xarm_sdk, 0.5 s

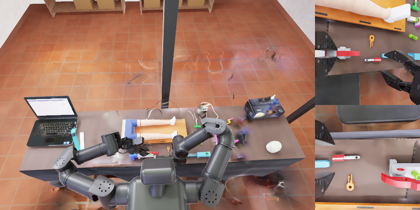R 259 -134 57, 25 -1 -97, 97 -1 25, 54. L 295 62 103, 0 -57 -82, -100 -1 1, 12. Camera -82 -1 1339, 53 -2 -84, -4 -100 0
right.set_servo_cartesian([259.3, -134.3, 57.4, 165.5, 0.3, 89.6])
right.set_gripper_position(428)
left.set_servo_cartesian([295.3, 61.8, 103.1, 179.6, -34.5, -89.5])
left.set_gripper_position(94)

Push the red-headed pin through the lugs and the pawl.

right.set_servo_cartesian([261.6, -133.6, 47.6, 167.0, 0.2, 90.7])
right.set_gripper_position(225)
left.set_servo_cartesian([295.3, 61.8, 103.2, 179.6, -34.4, -89.5])
left.set_gripper_position(0)
